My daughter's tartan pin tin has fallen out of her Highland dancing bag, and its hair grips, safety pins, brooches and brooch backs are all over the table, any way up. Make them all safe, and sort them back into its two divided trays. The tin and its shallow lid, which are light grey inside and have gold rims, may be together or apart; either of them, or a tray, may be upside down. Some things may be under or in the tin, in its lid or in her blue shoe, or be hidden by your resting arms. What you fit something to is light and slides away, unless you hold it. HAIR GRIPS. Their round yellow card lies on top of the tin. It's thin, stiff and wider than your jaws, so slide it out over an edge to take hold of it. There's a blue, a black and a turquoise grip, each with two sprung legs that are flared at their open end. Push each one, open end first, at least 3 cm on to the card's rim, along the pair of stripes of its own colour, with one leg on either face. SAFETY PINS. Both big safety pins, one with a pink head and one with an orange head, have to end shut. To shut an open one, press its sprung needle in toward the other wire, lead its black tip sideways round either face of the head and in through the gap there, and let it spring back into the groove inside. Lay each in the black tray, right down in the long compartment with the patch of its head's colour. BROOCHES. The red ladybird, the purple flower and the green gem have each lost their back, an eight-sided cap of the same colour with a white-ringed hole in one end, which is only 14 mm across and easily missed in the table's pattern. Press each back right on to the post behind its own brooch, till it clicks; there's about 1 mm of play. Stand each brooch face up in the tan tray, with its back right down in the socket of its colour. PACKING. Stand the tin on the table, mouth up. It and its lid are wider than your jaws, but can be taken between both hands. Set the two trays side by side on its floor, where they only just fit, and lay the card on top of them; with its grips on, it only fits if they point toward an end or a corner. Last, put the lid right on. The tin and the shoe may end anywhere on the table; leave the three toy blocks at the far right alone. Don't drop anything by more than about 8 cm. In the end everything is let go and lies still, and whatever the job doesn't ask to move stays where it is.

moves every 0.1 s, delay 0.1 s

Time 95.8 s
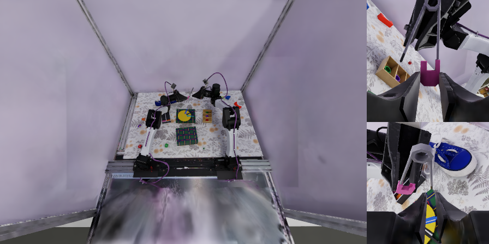C560 R517696434407507537535551579013 L507698426595472513484418446024

R490505505
R491509505
R490511507
R490514508498499499500
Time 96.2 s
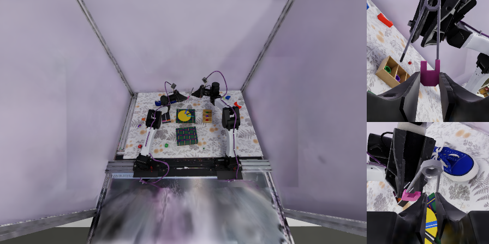C560 R515694434407506536534550580013 L507698426595472513484418446024

R491516508
R493520507497499499500
R496522505496500499500
R497523505496500499500
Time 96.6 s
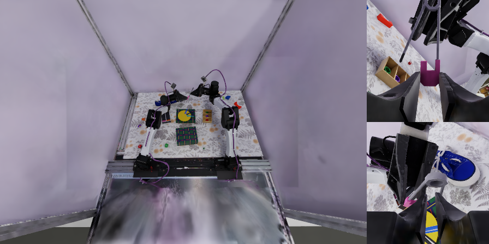C560 R513692435407506536534548581012 L507697426595472513484418445024

R498523505496500499500
R498523505496500499500
R499522505496500499500
R500519504496501499500
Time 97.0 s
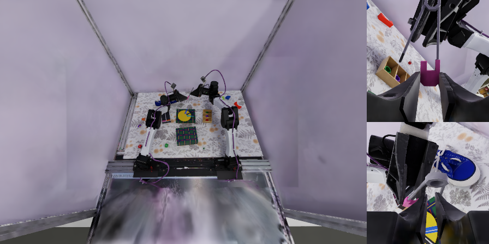C560 R512694435406506535533549581012 L507698427595473514484417446024

R502512503497501499500 L501497498
R502506503 L501495497
R503502503 L501494497
R503500503 L501494497
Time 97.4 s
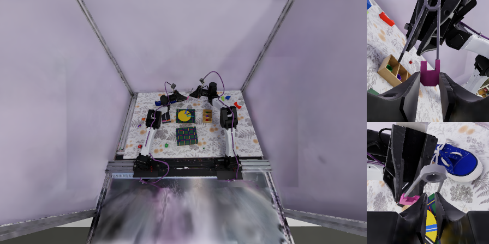C560 R511699435406508534533551579012 L507698427595473514484417446024

R502493500 L501497499
R502488499503499501500 L501498500
R501489499503499501500 L501498500
R501489499503499501500 L501498500
R502489500 L501498500
R501490500 L501498500
R501490500
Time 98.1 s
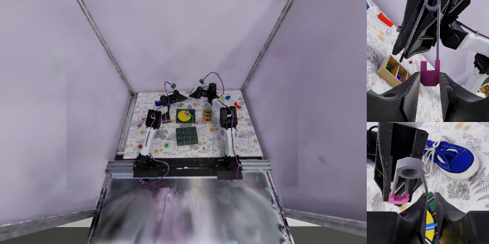C560 R511701436407509535534553578012 L507698426595473513484418445024

R501491500
R501491500
R500491500
R500492500
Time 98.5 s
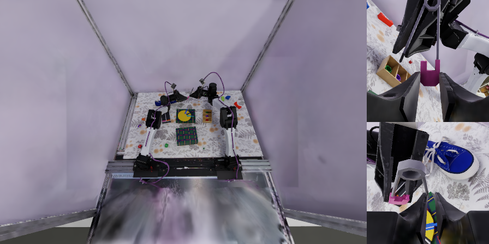C560 R512700436407509535534552578012 L507698426595473513484418445024

R499493500
R499494499
R499495499
R498496498
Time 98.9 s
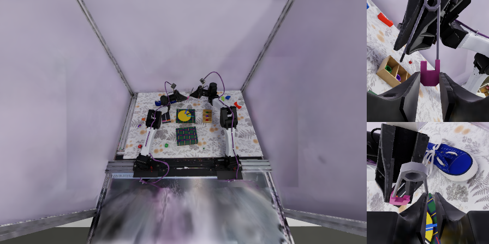C560 R512699436407508535534551579012 L507698426595473513484418445024

R498497498
R498499498
R498500498
R498502498
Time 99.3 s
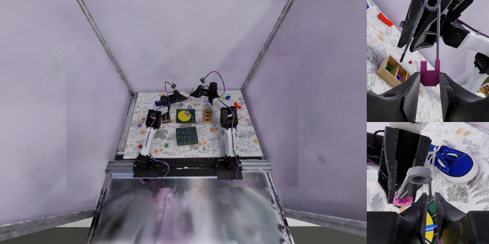C560 R512698436407507535534550580012 L507698426595473513484418445024

R499503499
R499503499
R499503499
R499503499
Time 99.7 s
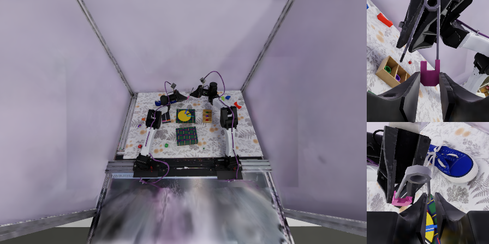C560 R512697436407507535534550580012 L507697426595473513484418445024

R499503499
R500503500
R500503500
R500503500499501500488
R500503500499500500488
R500503500499500500494
R501503500
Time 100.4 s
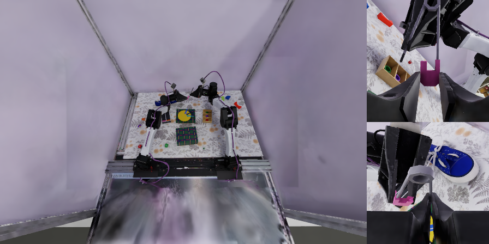C560 R512697436407507535534550580003 L507697426595473513484418446024

R500503500
R500503500
R500503500
R500503500
R500503500
R500503500
R500503500
R500503500
R500502500
R500502500
R500502500
R503501498493497498498
R505500496487493496498
R506499493481489494498
R506500491480486494498
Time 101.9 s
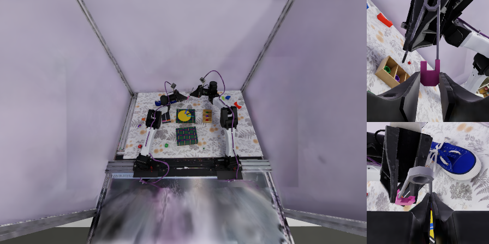C560 R512696436406511532533555577003 L507697427595472514483418445024

R506504490480488498498 L501506498
R506509488479490502498 L501511496499503503490
R506509488479493505498 L501512496499503503490
R504506490480493508498 L501511497499502502490
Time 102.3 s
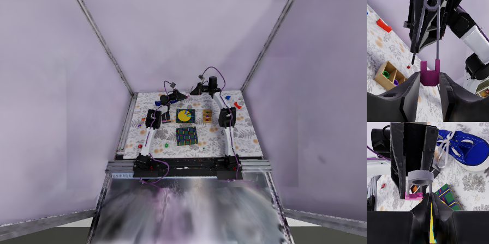C560 R512693434404517521527565571003 L507695427594471515483418445024

R503504492480494509498 L501509499
R502502494480494510498 L500508500
R502501495480495510498 L500507500
R502501495480494511499 L500507500
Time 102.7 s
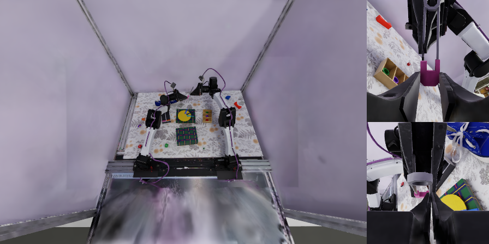C560 R512692432402513515520578560002 L507695426595472513483418445024

R500503496485498510499 L500507500
R498504497490502510499 L500507500
R497504499495506509499 L500505500
R497495501499509508499 L501496501
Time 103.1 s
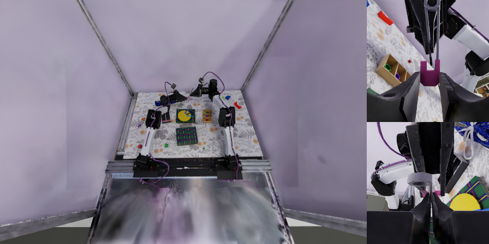C560 R512695431401507514513587548002 L507699426596474513484416448024

R496485503502510508499 L501486501504498498490
R497482503503511508499 L500484502504498497490
R498482503503509507499 L499484502504498497490
R499482502503506505499 L500484502504498497490
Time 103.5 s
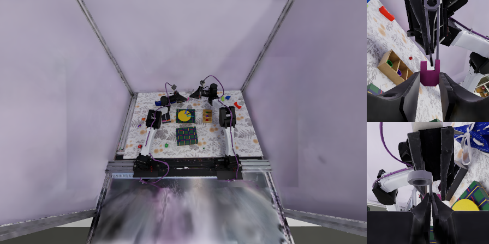C560 R511697431403501523512588545002 L507701426596475513485415449024

R500486503508504500499 L499485502504498498490
R501490503513503496499 L499486501504499498490
R501492502512502495499 L499488501503499499490
R501494501510502496499 L500490500
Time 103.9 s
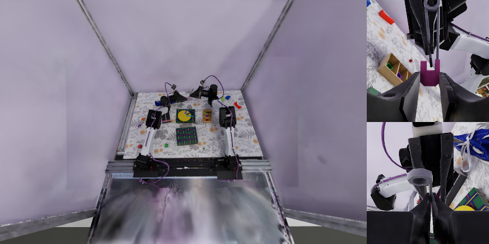C560 R511695432404499527513586550002 L507700426595473513484417447024

R500496501506501497499 L500493500
R500497500504501498499 L500495500
R500497500 L500495500
R501497500 L500495500
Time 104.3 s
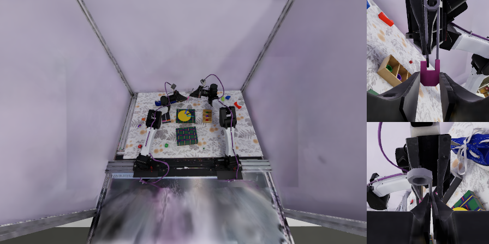C560 R511695432404500527515582555002 L507699426595473513484418445024

R500497500 L500496500
L500499501
R500503499 L500502501
R500505500 L500505501
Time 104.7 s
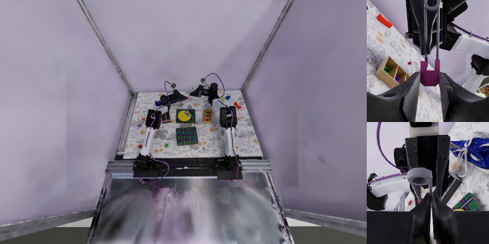C560 R511693432404500528517580557002 L507696426595472513484418445024

R500505499 L500505501
R500505499 L499505501
R500504499 L500504501
R500504499 L500504500
R499503499 L500504500
R500503499 L500503500
R500502500 L500502500
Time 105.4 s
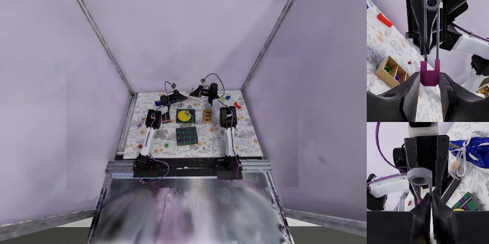C560 R511693432404500529517581556002 L507697426595473513484418446024

hold
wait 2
R500501500500500501514
R500501500500500501508
R504502499500500500506
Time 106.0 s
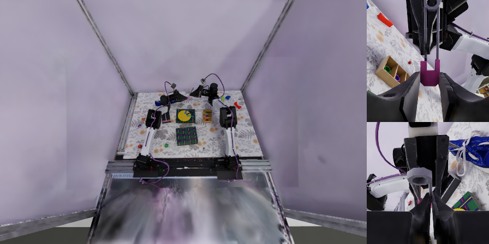C560 R511694432404501529517582555008 L507697426595473514484418446024

R507500499 L500502499
R509500498 L500503499
R511498497 L500503499
R511496498503501500500 L500502499
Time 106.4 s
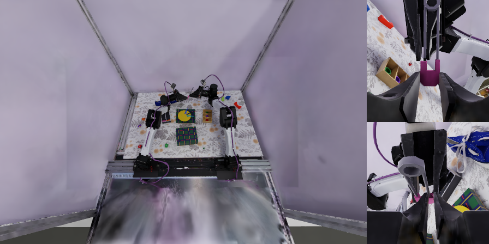C560 R511696431404502528517583553009 L507697427595472514484418446024

R512494498504501500525 L500501498
R511487498506501501525 L500501498
R509483497508500501518 L500501498
R507480497508500501500 L500501499
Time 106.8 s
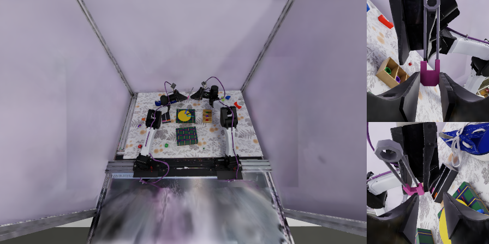C560 R514700431404503529518585549033 L507697427595472514484418445024

R505477498509500501500 L500501498
R504476499509500501500 L500501499
R504475499509500501500 L500501498
R504475499509500501500 L500501499
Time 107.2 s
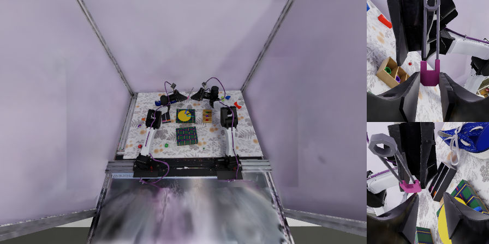C560 R514701430404503529518585549034 L507697427595472514484418446024

R504475499509500501500
R503477499508500501500
R502483499506500501500
R501492499503500500500
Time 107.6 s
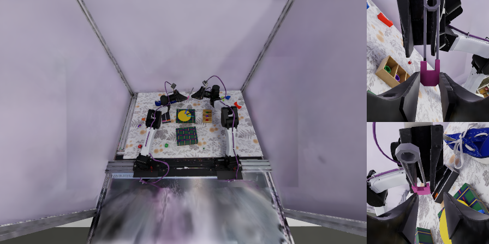C560 R515696430404501529517582554034 L507697426595473513484417446024

hold
R500507501
R500507501
R500507501
R500507501
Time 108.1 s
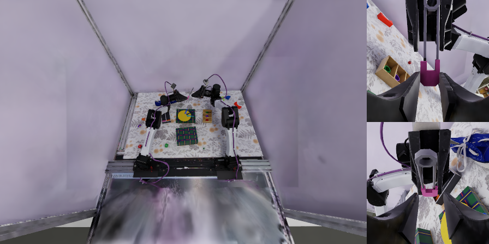C560 R515693430404499529516581557034 L507697426595473513484417446024

R500506501
R500506501
R500505501
R500504501
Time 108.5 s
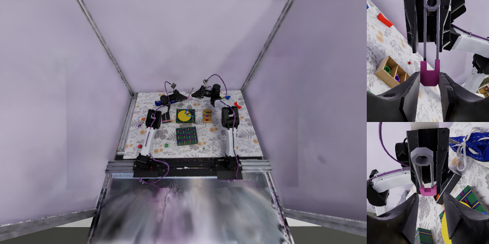C560 R515693430404500529517581556034 L507697426595473513484418446024

R500504501
R500504501
R500503501
R500503501 L493502497499495506490
R500503501 L485502495497491513490
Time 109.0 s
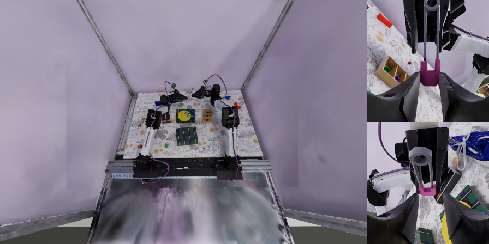C560 R515694430404500529517582555034 L507697426595473513484418446024

R500503501 L479503490496487519490
R500503501 L475492490500486522490
R500503501 L471493490502485523490
R500503500 L471507490499484525490
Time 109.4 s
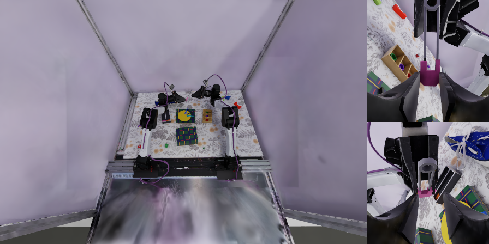C560 R515694430404500529517582555034 L503696422597488523502414449024

R500503501 L470524489494483526490
R499503500 L470536488491483527490
R499502500 L468538486490484528490
R500502500 L466536483491484528490
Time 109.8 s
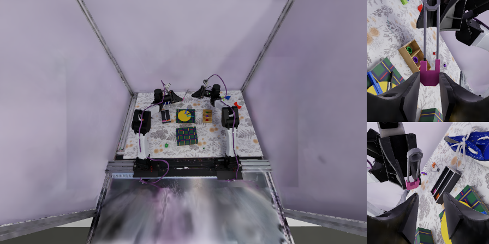C560 R515694430404500529517582555034 L495695419592508537527417451024

L465533481492484528490
L464532478492484528490
L465531477492485527490
L465532475492485527490
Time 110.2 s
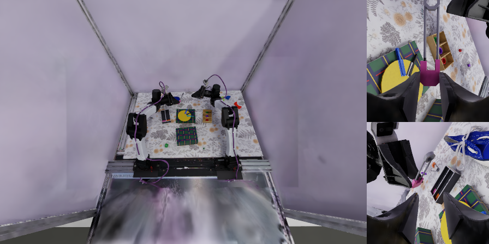C560 R515694430404500529517582555034 L487699415580531551553425462024

L465533474491486527490
L464532474491486527490
L463531474491485527490
L465531473491486528490
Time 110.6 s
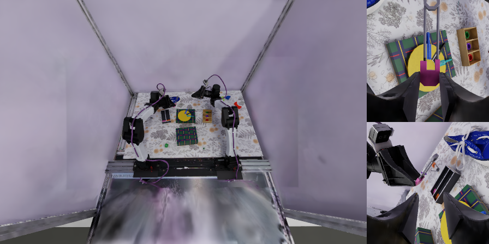C560 R515694430404500529517582555034 L477704411562550560574438475024

L466531471491486528490
L466530472491486527490
L464531471491485527490
L463530472491485527490
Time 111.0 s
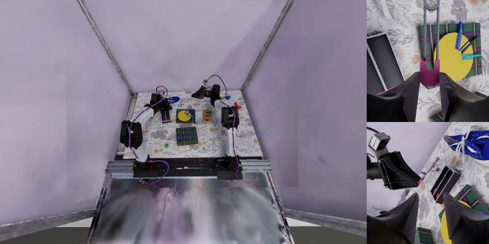C560 R515695430404501529517582555034 L468709404537567564590458492024

L471525477493489521490
L473523479494491520490
L475521480494491518490
L476520479494492518490
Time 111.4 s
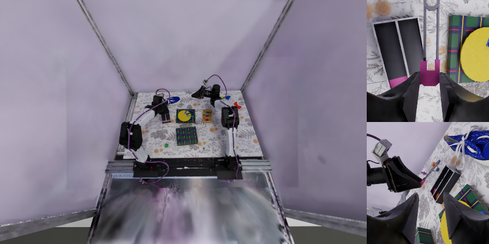C560 R515695430404501529517582555034 L462713401520574564596472502024

L481516481495494514490
L483516482495494513490
L484515484495494511490
L486515484495494511490
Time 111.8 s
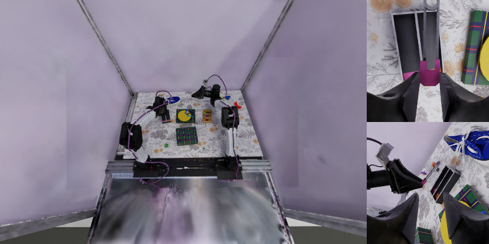C560 R515694430404500529517582555034 L458716399506577564598485509024

L486516484495494511490
L486517483494494511490
L486518483494494511490
L488517484494495509490
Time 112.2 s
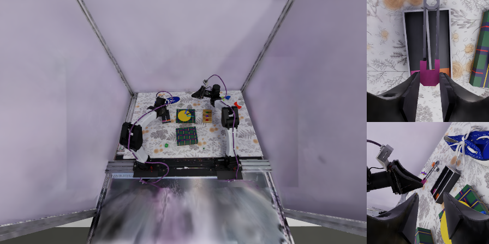C560 R515694430404500529517582555034 L456716398499577563599491513024

L490516486494496507490
L492516486494497505490
L493516487495498504490
L494515488495499504490
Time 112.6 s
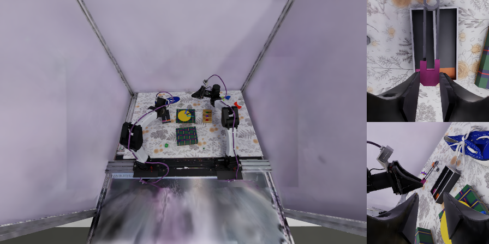C560 R515694430404500529517582555034 L455717397494577563599495515024

L495516488495499503490
L496512490496499503490
L498508493497499502490
L499505496
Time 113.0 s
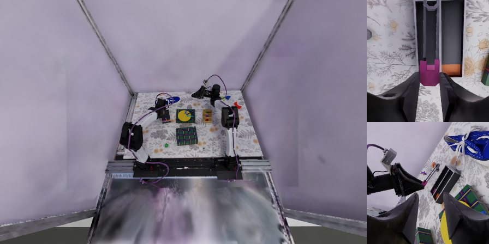C560 R515694430404500529517582555034 L454720394492579560599498516024

L499503499
L499502499
L499502500
L500502500
L500502500
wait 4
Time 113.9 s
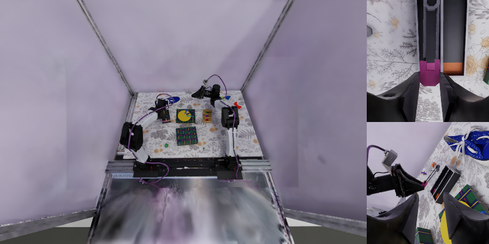C560 R515694430404500529517582555034 L453720394491580560599499517024

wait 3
L500507500
L500514500499499499490
L500519500
L502517503
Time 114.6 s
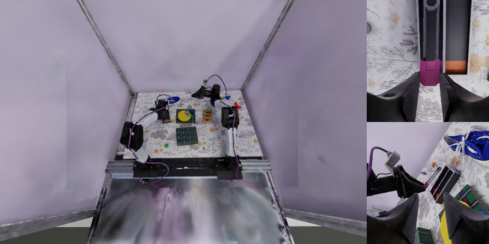C560 R515694430404500529517582555034 L453723392490581557599500517024

L503511506502499498490
L503503508504499498490
L504501509504499498490
L503503508504499498490
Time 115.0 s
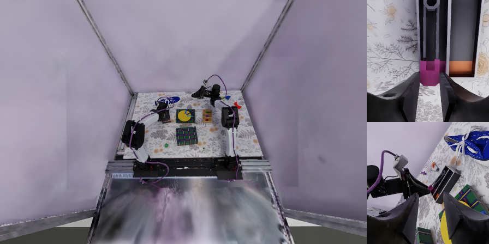C560 R516694430404500529517582555034 L453728392489583555598501518024

L503505507503499498490
L502507506503499499490
L502505506503499499490
L502503506503500499490
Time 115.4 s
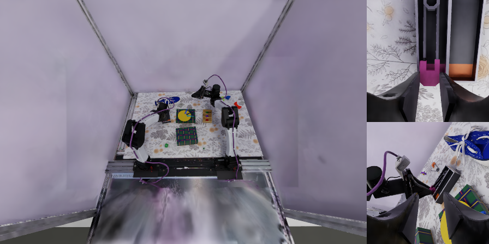C560 R516694430404500529517582555034 L453730392489582556598500519024

L502503504
L502502503
L502502502
L502501502
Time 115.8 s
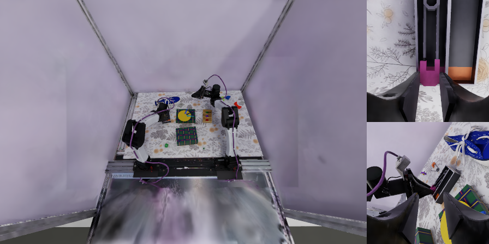C560 R516694430404500529517582555034 L453730393489581557598499519024

L502501502
L502501502
L501501501
hold
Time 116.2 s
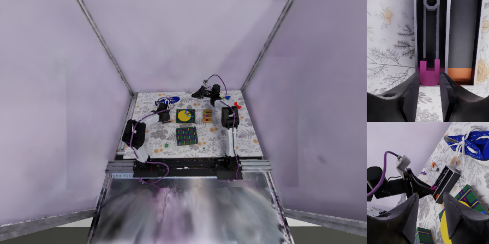C560 R516694430404500529517582555034 L453731393489581558598499519024

hold
hold
hold
L501500499499500500514
L501500499499500500506
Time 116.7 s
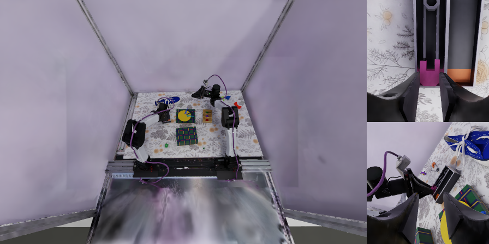C560 R516694430404500529517582555034 L453731393490581558598499519024

L501500500499500500505
hold
hold
hold
